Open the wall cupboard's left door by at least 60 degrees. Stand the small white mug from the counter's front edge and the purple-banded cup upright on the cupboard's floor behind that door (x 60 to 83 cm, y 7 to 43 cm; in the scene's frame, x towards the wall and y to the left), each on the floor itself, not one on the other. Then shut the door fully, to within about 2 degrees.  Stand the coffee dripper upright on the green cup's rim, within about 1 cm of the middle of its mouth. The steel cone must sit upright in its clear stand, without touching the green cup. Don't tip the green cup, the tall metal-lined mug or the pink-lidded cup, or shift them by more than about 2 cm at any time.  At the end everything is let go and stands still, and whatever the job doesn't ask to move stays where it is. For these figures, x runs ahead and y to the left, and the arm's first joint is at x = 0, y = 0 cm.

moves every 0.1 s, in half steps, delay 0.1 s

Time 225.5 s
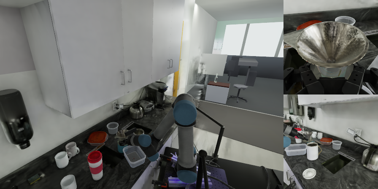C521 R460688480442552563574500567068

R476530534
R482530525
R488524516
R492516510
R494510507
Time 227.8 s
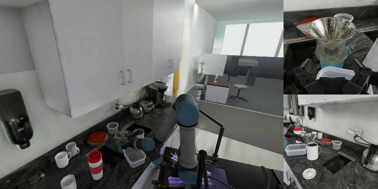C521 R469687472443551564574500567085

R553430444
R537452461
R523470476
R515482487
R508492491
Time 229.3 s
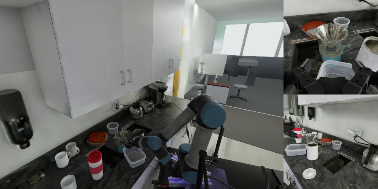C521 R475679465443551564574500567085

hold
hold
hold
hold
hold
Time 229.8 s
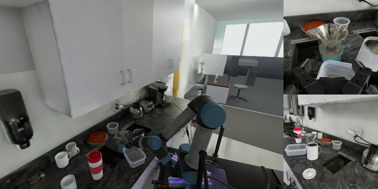C521 R475679465443551564574500567085

hold
hold
hold
hold
hold
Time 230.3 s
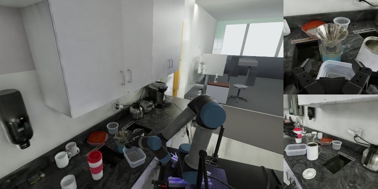C521 R475679465443551564574500567085

done
